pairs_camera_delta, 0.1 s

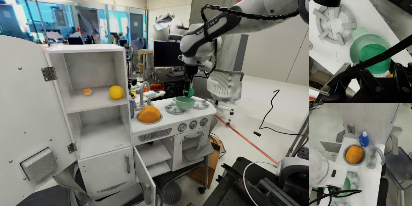R 188 -61 825, -3 87 49, -35 45 -82, 53. Camera 426, 0 -90 -43

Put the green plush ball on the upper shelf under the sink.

position x=-11 y=+10 z=-37 rotation rx=+5.8 ry=+10.9 rz=+7.0 grip=-40
